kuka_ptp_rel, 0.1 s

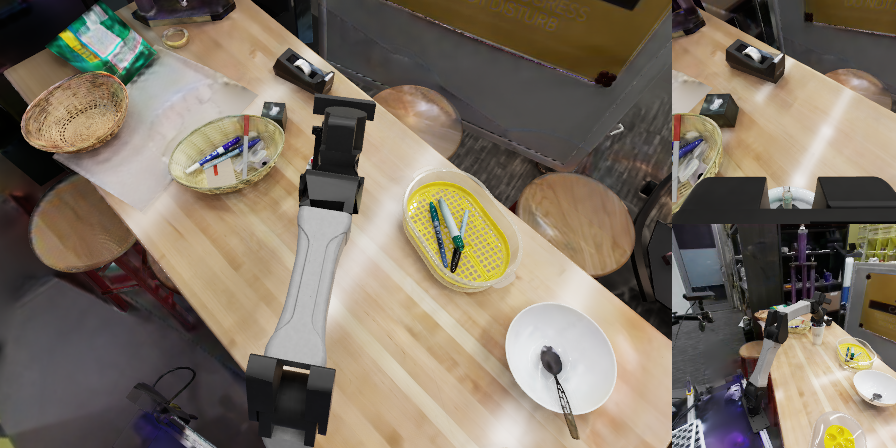R joints 20 125 125 -37 -10 1, 534 229 118, 67 44 -60, 46 -88 -12, 5. Camera 157 0 786, 37 22 -90, 51 -86 0

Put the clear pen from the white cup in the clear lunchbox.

PTP_REL {A1 -0.02, A2 0.42, A3 1.60, A4 -1.33, A5 -0.02, A6 -0.01}
GRIP(0.3)
